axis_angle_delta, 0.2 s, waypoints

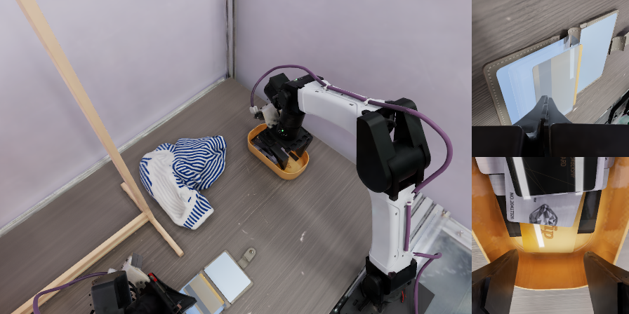R 359 -429 42, 6 -1 -100, -9 -100 0, 59. L 287 9 31, 7 -67 -74, -7 -74 66, 0. Camera 148 6 759, 38 -39 -84, -71 -70 0

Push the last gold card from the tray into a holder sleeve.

right position: 0.1 0.1 -1.4; rotation: 0.20 -0.71 -0.68 1.6; gripper: 5.8
left position: -0.4 0.4 -0.6; rotation: 0.97 0.23 0.00 2.9; gripper: 0.0
